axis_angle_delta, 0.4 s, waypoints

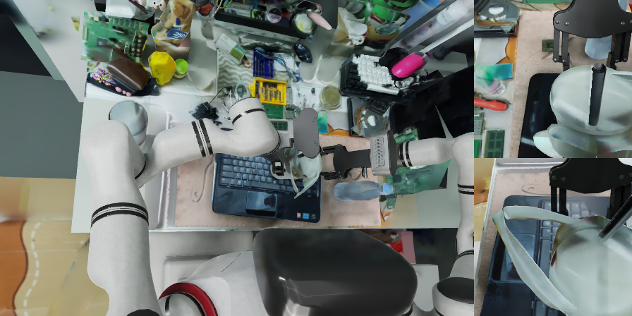R 279 -233 138, 0 52 -85, 100 -2 -1, 50. L 285 -114 138, 0 -54 -84, -100 0 0, 49. Camera 141 207 855, 19 -26 -95, 1 -96 27

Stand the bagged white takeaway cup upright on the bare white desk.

right position: 0.2 0.9 1.6; rotation: 0.78 -0.53 0.32 1.3; gripper: 4.9
left position: -0.3 -0.7 1.6; rotation: -0.83 0.16 -0.53 0.9; gripper: 4.9
